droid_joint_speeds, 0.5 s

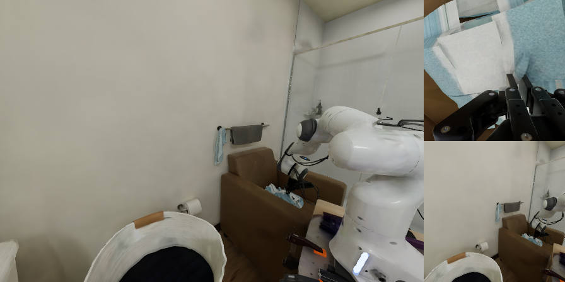R joints -62 75 1 -80 35 166 -59, 322 -625 -206, 22 -15 -96, 57 82 1, 11. Camera 111 537 446, 65 -73 -22, -74 -67 1

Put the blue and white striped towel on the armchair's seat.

[-0.04, 0.03, 0.03, -0.03, 0.00, 0.05, -0.05, 1.00]
